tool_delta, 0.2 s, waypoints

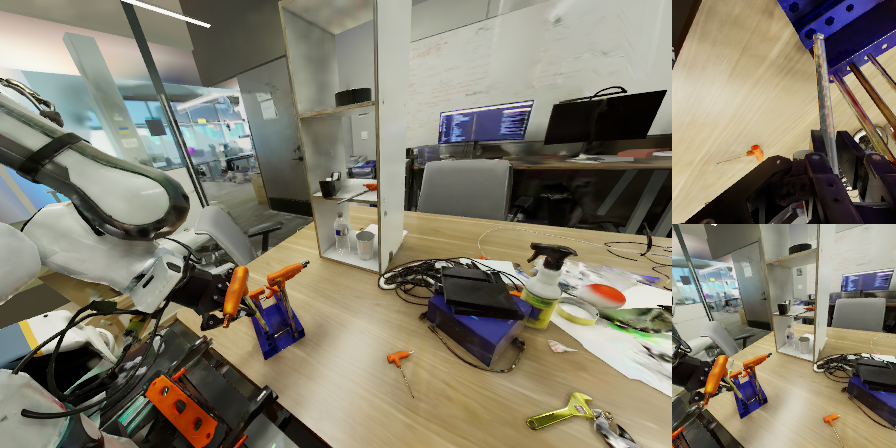R -233 350 346, 54 80 27, -4 -29 96, 11. Camera 552, -4 42 91, 99 10 0

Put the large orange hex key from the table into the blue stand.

R500494503501501499489
